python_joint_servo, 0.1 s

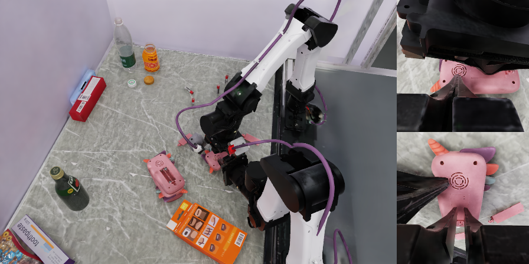R joints 47 102 64 -40 1 6, 216 -69 39, 15 14 -98, 66 -75 0, 12. L joints -58 114 20 81 -9 -2, 231 -23 39, 65 -73 -21, -75 -66 1, 0. Camera 216 461 850, 10 -58 -81, -98 -19 1
right.servo_j([0.824, 1.787, 1.117, -0.698, 0.011, 0.100])
right.gripper.move(0.012)
left.servo_j([-1.017, 1.998, 0.357, 1.414, -0.162, -0.043])
left.gripper.move(0.000)

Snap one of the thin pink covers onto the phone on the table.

right.servo_j([0.800, 1.659, 1.086, -0.719, -0.020, -0.006])
right.gripper.move(0.011)
left.servo_j([-1.015, 1.984, 0.357, 1.375, -0.157, -0.040])
